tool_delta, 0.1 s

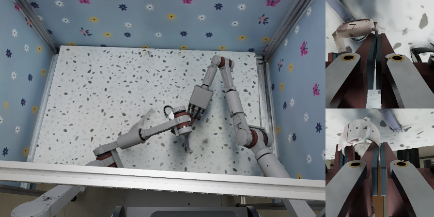R 121 1127 350, -33 61 -72, 91 0 -41, 2. L 78 1130 349, 7 99 12, -86 0 51, 2. Camera 1212, 0 93 36, 100 0 0

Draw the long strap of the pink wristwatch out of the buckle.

R500500500500500500498 L500502500500500500498
